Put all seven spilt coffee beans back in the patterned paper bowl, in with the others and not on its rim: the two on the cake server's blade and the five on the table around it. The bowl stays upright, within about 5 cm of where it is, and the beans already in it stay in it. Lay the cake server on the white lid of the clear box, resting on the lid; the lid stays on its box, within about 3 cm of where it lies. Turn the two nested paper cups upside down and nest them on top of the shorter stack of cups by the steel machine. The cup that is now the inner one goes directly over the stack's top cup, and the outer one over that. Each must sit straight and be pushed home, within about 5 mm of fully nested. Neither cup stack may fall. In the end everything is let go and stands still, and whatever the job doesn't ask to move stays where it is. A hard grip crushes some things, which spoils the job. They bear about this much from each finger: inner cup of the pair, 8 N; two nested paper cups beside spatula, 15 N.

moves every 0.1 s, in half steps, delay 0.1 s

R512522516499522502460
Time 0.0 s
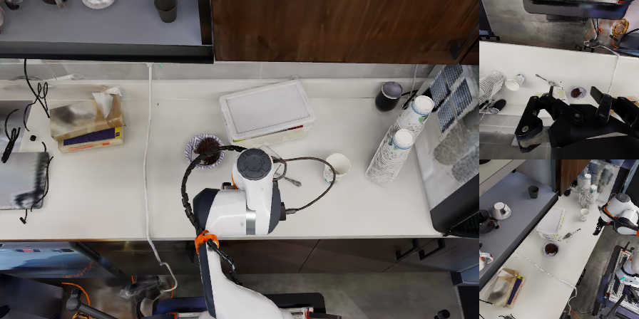C563 R506766356501598521400503491088e506709222

R523542532497544505460
R540572555496572507460
R553594572495590509463
R558606584492600509473
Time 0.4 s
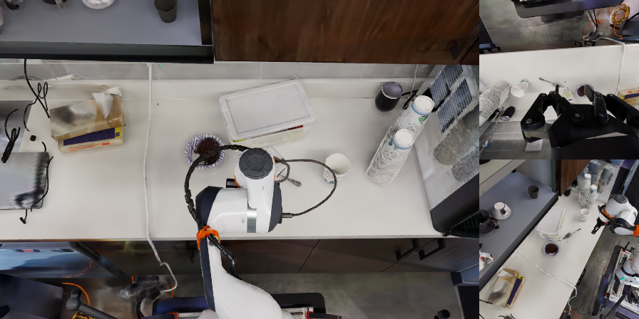C563 R510771360503598521401500512059e504707226

R558612588490606513484
R557612590490608513494
R556608592492608514500
R557604595492608514500
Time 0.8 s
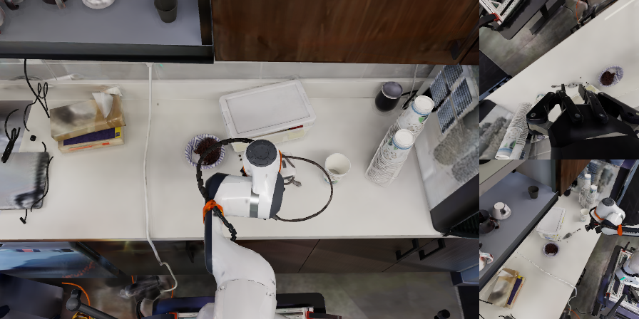C563 R519789371508599514424497565038e499699245

R555602598494608515500
R555602601494610515500
R557604602494610515500
R557606602492610514500
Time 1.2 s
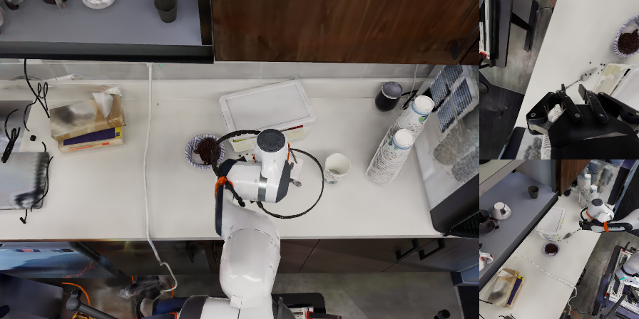C563 R527804382507599508469494595038e501696266

R560608601492608514500
R559614603490604513500
R557618602491602511500
R546620593492580509500
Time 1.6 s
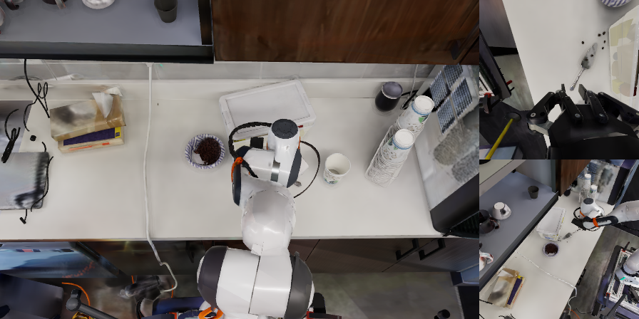C563 R534817392503600503516497599038e508697285

R534620582496562507500
R522608563498536503500
R513594549497520501500
R507568536498510499500
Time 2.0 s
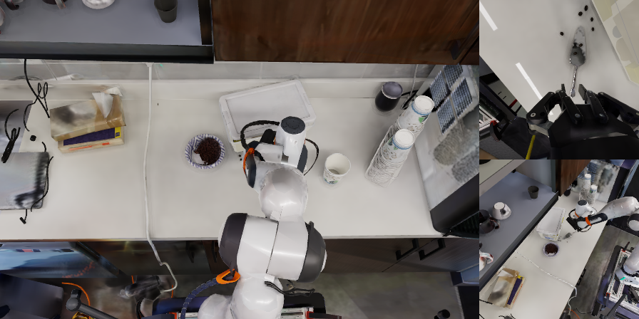C563 R538834401499600500544500590038e516704302

R504546530499506497500
R505524524
R506510517
R508502514
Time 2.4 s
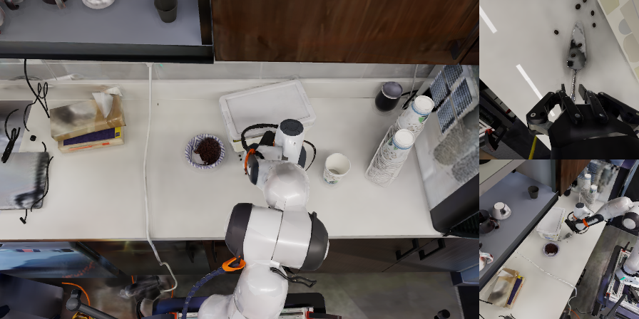C563 R538841403499600500546501589038e519708308

R507500511
R507502511
R506502510
R504504509
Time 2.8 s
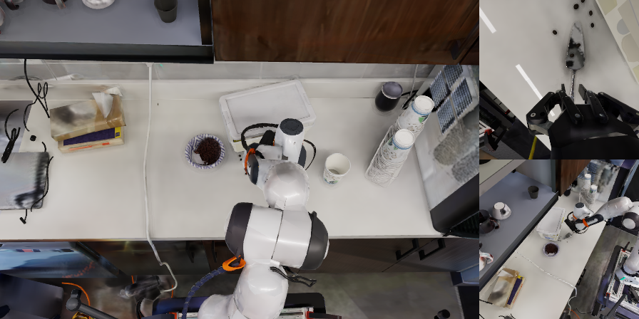C563 R538841404500600500546500589038e519708309

R503504506
R502504504
hold
hold
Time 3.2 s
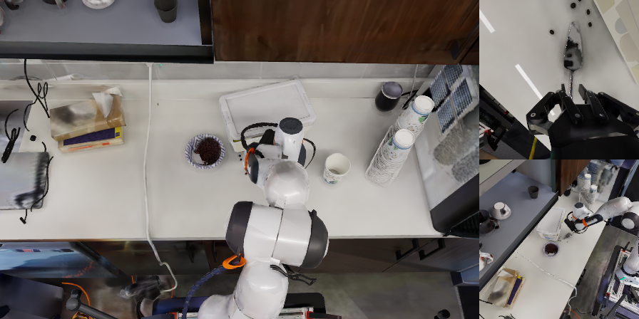C563 R538841405500600500547500588038e519708309

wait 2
R499498497
R499498497
R499498497
R499498497
R499498497
R499498497
R499498497
R499498497
R499498497
R499498497
R499498497
R499498497
R498504499
R496508502
R496510502
R497516505
R496522507
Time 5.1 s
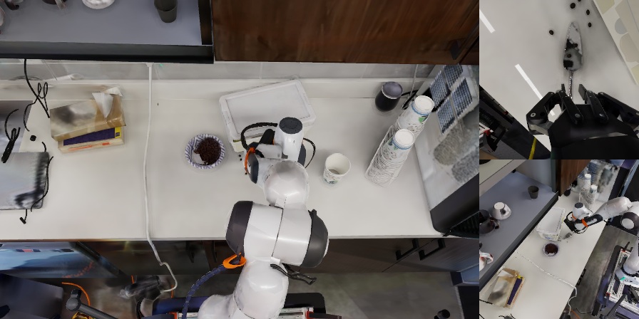C563 R538842406500600500546500589038e519709310

R498522508
R499526511
R499526513
R501528514
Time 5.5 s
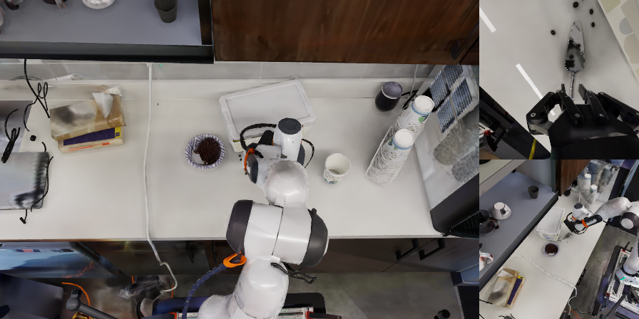C563 R537843405500600499546501589038e519709311

R503528515
R504528516
R504528516
R504528516
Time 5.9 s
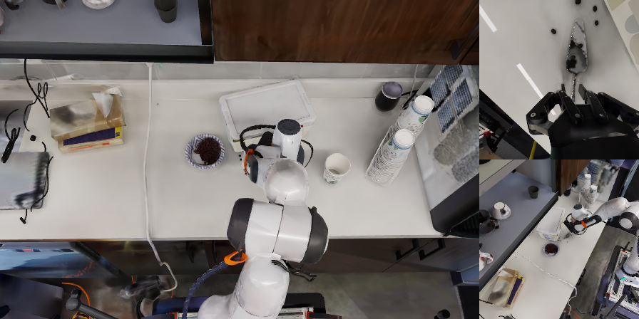C563 R537846405500600498546502589038e520710312

R504530516
R504530516
R503530518
R503530518
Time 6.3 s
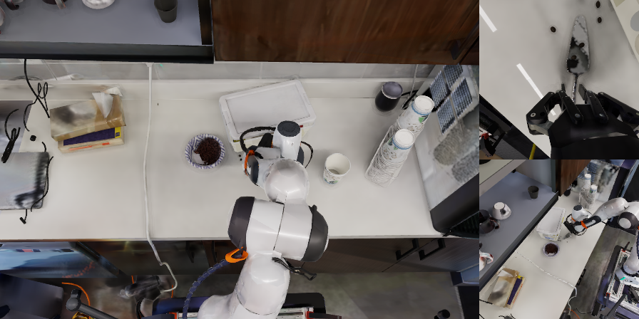C563 R537848405500600498546502589038e520711313

R503532518
R503536515
R503542515
R500500500500500500500
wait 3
R501498503
R503496506
R505498507
R506500510
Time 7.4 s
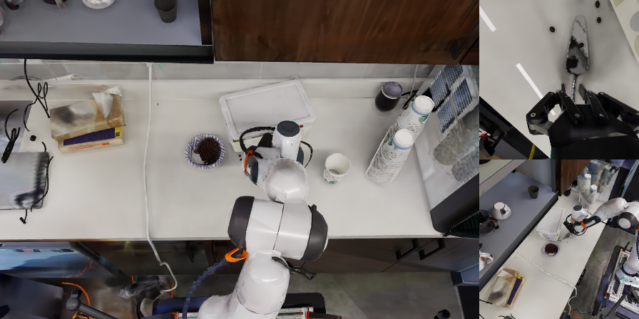C563 R538848405501600498546501589038e520711314

R505500507
R503502506
R501504505
R500504504
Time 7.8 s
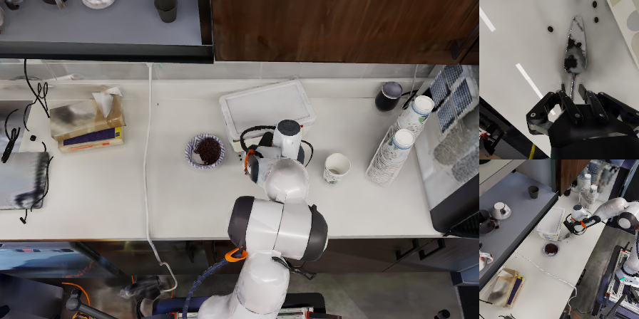C563 R538848406501600498546501589038e520711314

R500504504
R500504504
R500504504
R501506503
R501504503
hold
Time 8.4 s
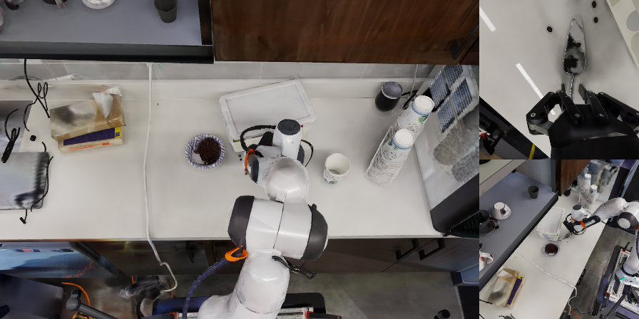C563 R538848406501600498546502589038e520712314

hold
hold
hold
R498500499500500500461
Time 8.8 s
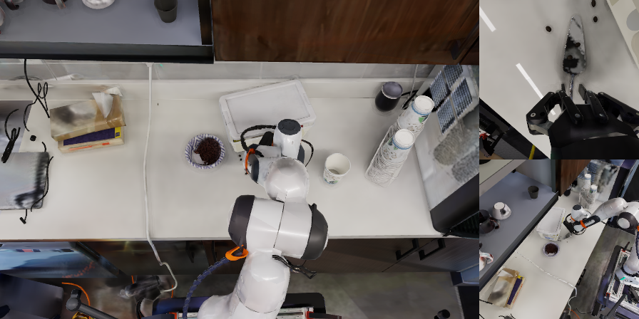C563 R538848407501600498546502589038e520712314

R498500499500500500461
R498500499500500500465
R499502497500500500475
R499504497500500500485
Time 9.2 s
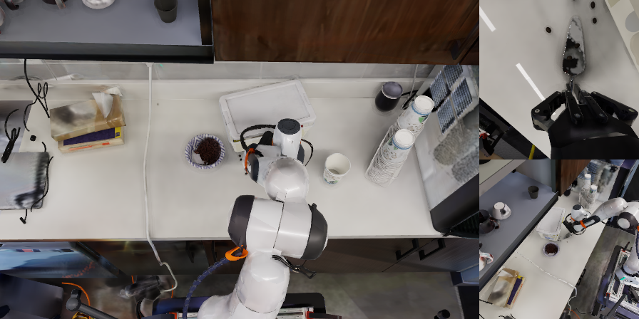C563 R538848407501600498546502589011e520712314

R500504496500500500493
R499504497500500500493
R499504497500500500493
R499504497
R499502497
R499502497
R499502497
R500482493502500504493
R501462489503500506493
R497440485504500509493
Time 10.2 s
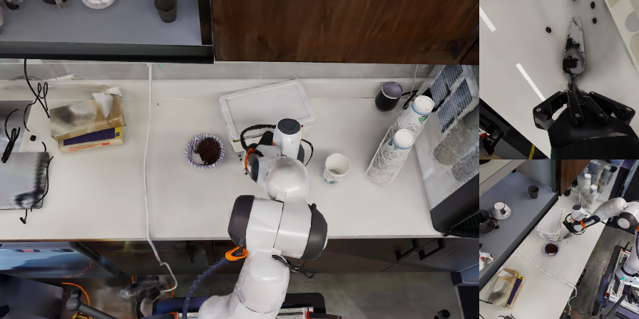C563 R538848407500600498546502589007e520712314

R494420478506502510493
R463414472505506507493
R432414466504512505493
R398430460503516502493
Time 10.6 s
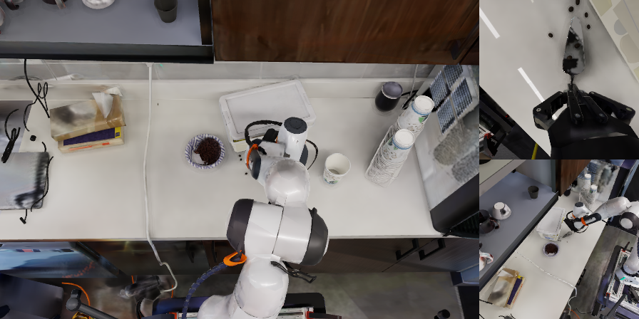C563 R536840406495600500548502587007e518708310

R379444458503522499493
R373456464501528498493
R373464471501532498493
R382470485502534497493
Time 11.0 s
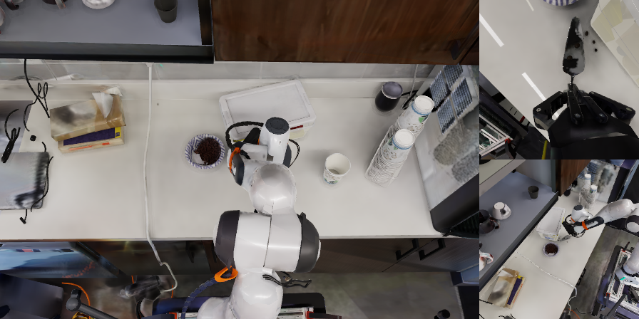C563 R517836402494600500557503582007e512704304

R387474496504536498493
R393478506504538498493
R397482515505538496493
R400484521505538496493
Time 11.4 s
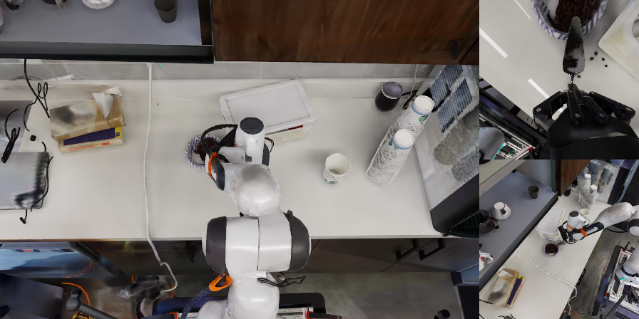C563 R501835401493600500568505574007e508703303

R403486530505538496493
R424486532503530486493
R443486534502522476493
R471484530497514468493
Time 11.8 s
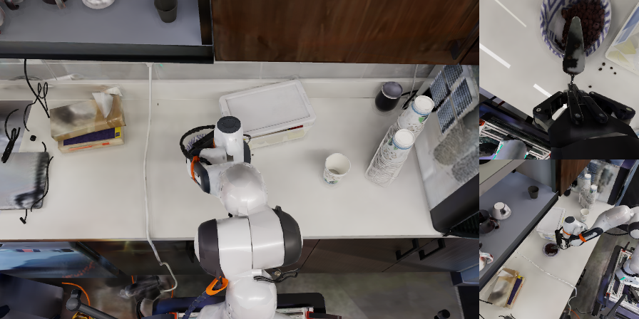C563 R487834402496600501578502562007e504704304

R490482526495508465493
R504480525495506465493
R508480526497504468493
R509482524496504470493
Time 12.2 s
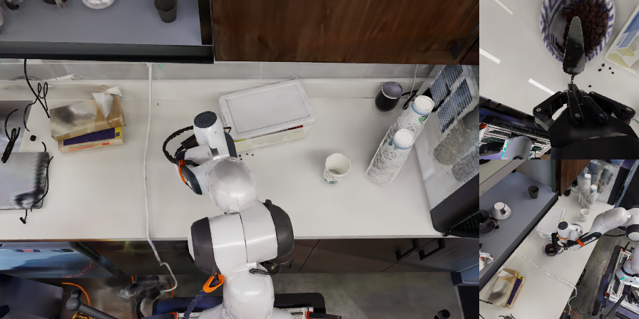C563 R484834403513599497579492561007e499706307

R506480522496502470493
R506478522496502468493
R503478523496502463493
R503478523498502464493
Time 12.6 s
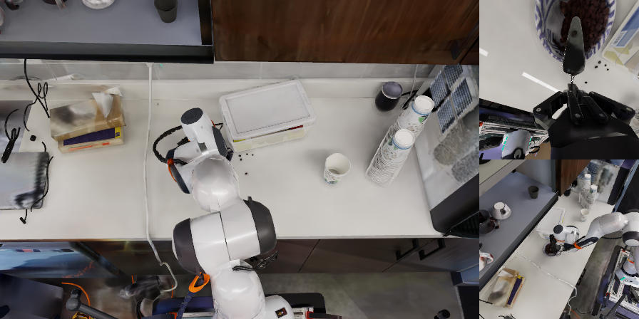C563 R485832403524597493577485562007e491707308

R499480522497502466493
R499486522500502477493
R501490522501504487493
R505490519502506492493
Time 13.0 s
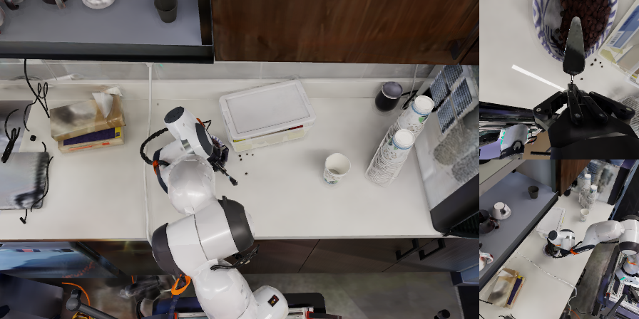C563 R484831404539592492573475564007e480710308

R508488514502506497493
R503486511502506497493
R500486509
R495490509
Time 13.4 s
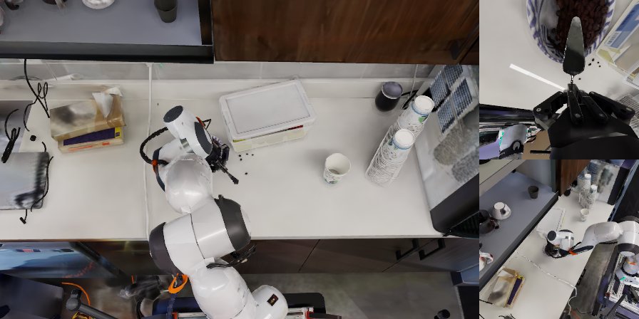C563 R486831405540591491573474563007e479711309

R497494505
hold
hold
hold
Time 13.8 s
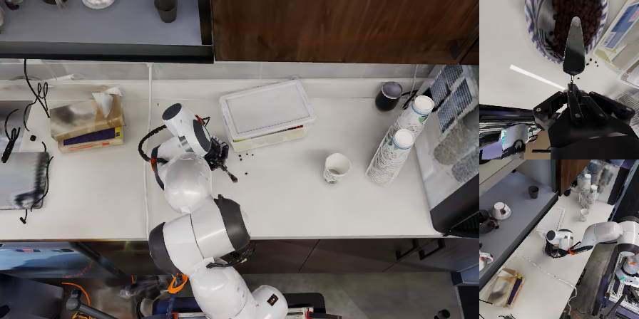C563 R485829406540591491574473562007e479711309

hold
hold
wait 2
R507474511498480508493
R517450523494462515493
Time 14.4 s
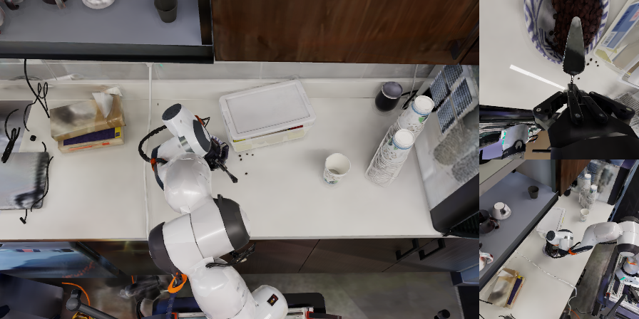C563 R485830406540591491574473562007e480711309

R530420536492440523493
R541396544490426529493
R556392560490418533493
R564398569491414536493
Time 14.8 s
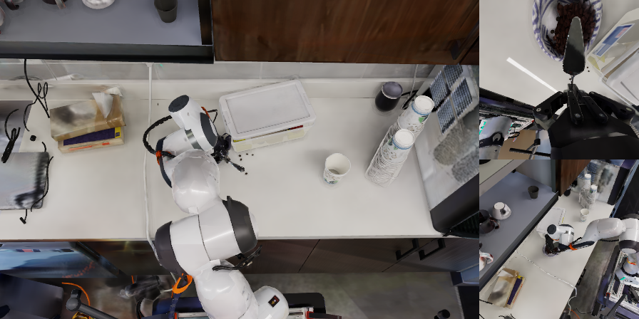C563 R489821412535594495558482580007e484709308

R577424588491416536493
R587448605490420533493
R596474622492426530493
R600494635492430526493
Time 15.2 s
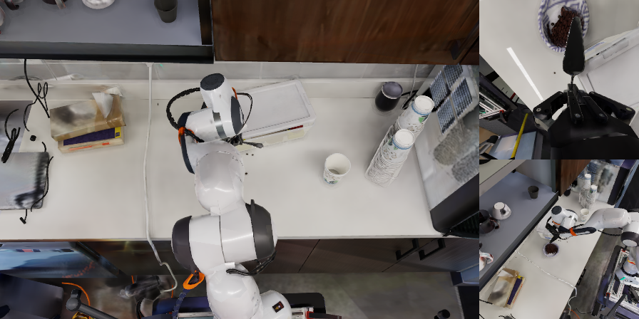C563 R501808423519598501525495597007e493707309

R597508636491436520493
R594514634490440517493
R583520626491448516493
R577520620492454514493
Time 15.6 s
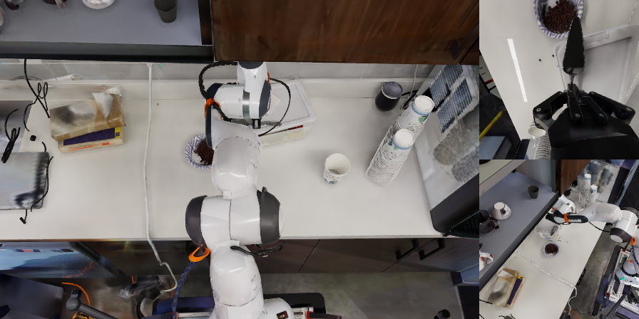C563 R517806439507600500496500600007e498716321

R564530606497468510493
R555540594499478506493
R538542570501486503493
R525540553502490501493
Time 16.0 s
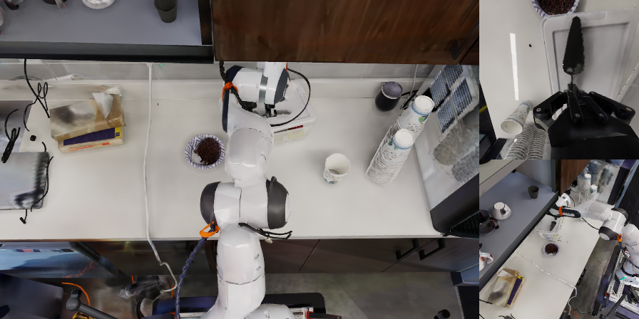C563 R526811451502600498483502598007e503729334

R513532537502492501493
R507522525502492501493
R506508517502494501493
R506500513501494503493
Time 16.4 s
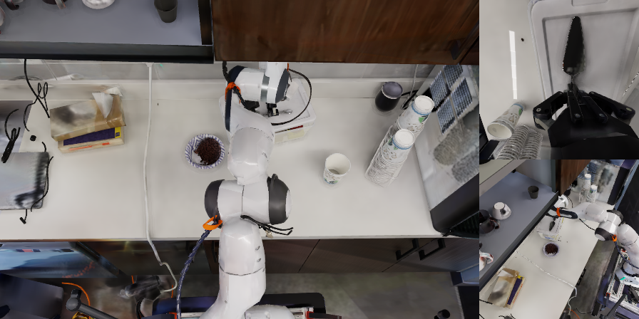C563 R527817456503600498480503598007e505736338

R508500509
R510500510
R510500510
R508500509
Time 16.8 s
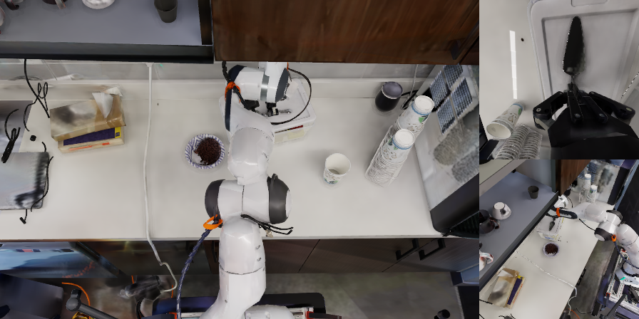C563 R527817456503600498480503598007e505737339

R508500507
R506500506
hold
hold
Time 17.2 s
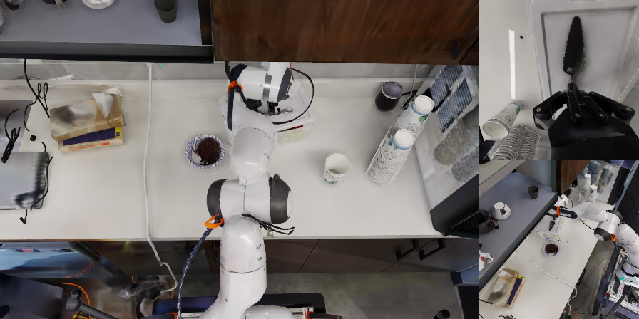C563 R529817457502600498478502598007e506738339

hold
hold
hold
hold
R499500497501502498524
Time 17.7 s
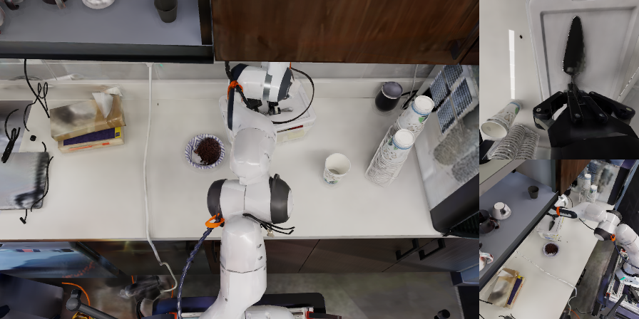C563 R529817457502600498478502598007e506739340

R499500497501502498524
R499492497501502498523
R499484497501502498514
R499456497
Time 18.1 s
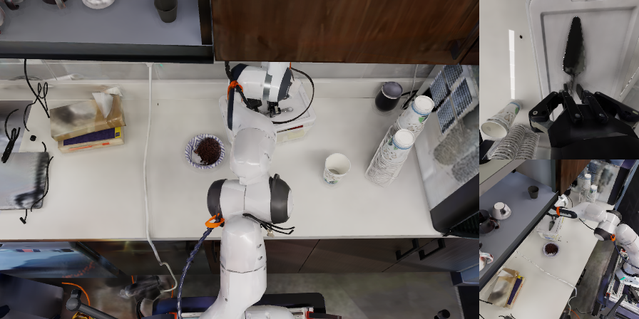C563 R529816457502600498478502597029e506739340

R499428495500500500500
R493420473501486498500
R488420452501474498500
R479444424501458498500
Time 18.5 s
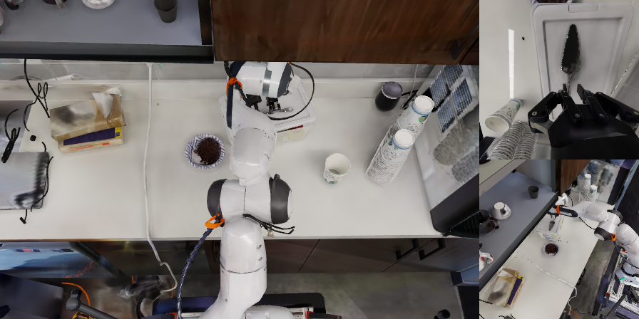C563 R527808458501600500473500596031e506735337

R472468399500448496500
R461486379502436497500
R454496363504428498500
R445500342504418498500
